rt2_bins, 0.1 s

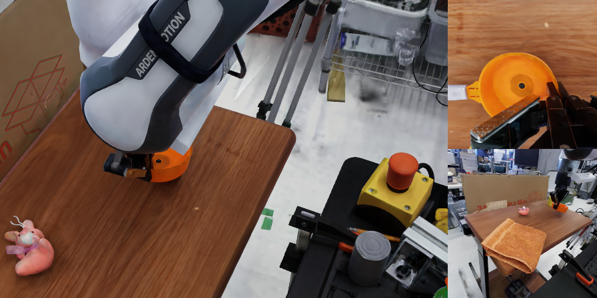R 562 -65 56, 1 -6 -100, -6 100 -6, 5. Camera 222 406 755, 28 -59 -75, -90 -43 0

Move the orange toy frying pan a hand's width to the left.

0 128 128 128 128 128 128 255
